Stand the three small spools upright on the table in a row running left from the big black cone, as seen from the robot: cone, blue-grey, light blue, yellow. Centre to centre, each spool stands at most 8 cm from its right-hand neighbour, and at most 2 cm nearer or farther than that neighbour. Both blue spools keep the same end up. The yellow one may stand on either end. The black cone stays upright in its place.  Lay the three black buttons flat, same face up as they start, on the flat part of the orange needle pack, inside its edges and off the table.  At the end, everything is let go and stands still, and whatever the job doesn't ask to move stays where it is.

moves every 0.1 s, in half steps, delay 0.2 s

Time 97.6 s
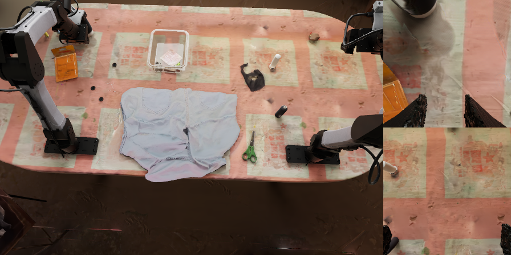C569 R631667383503588547600499496094 L390720430504596527600499491035

L548514435456502506500
L556518434460502506500
L555520430464498506500
L555522430466498505500
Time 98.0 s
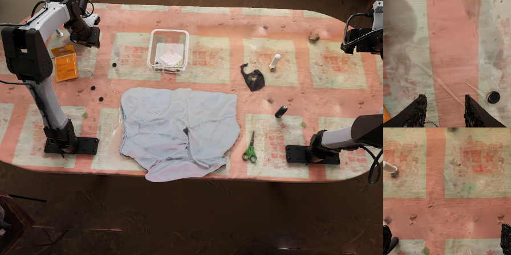C569 R631667383503588547600499496094 L400723426504599514599498485035

L550528437473496507500
L541532442477494506500
L529532447478492506500
L515530452480492506500
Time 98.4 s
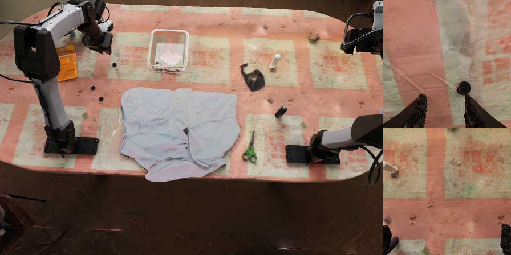C569 R631667383503588547600499496094 L412727420503600506598498482035

L506532463484492506500
L499532468486492505500
L497532472486492505500
L497530474486494505500
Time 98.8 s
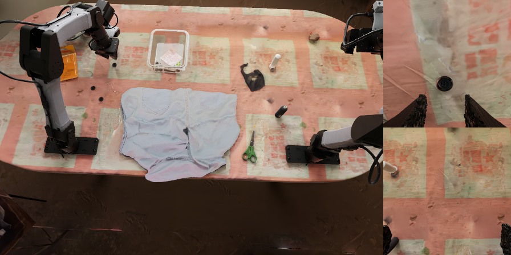C569 R631667383503588547600499496094 L416731417503600503599498483035

L497526474488494505500
L493526473488496505500
L491526475488496505500
L490526477488496505500
